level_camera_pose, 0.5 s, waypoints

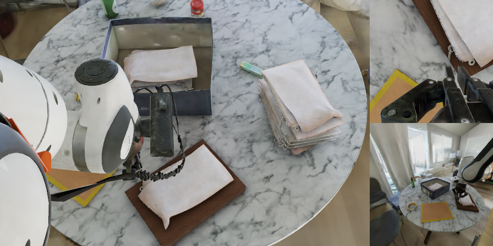R -180 779 398, 0 100 1, 5 1 -100, 14. Camera 869, -7 83 55, 100 9 0
R455695349500600501505501400014

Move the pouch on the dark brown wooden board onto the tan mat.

R456705350500600499503499400014
